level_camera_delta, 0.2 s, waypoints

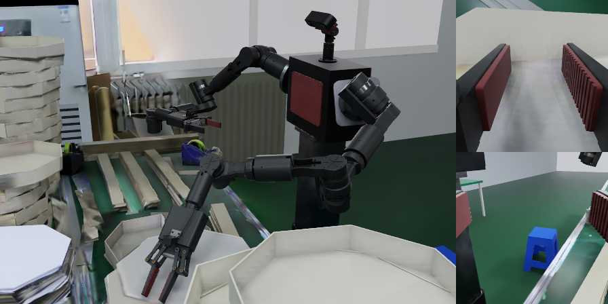R -61 603 1925, 74 0 -67, -67 1 -74, 84. L -172 733 1032, -36 66 -66, -89 -1 46, 40. Camera 920, 0 34 94, 100 0 0

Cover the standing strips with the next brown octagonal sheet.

R500500500500500500501 L501491501501500499501
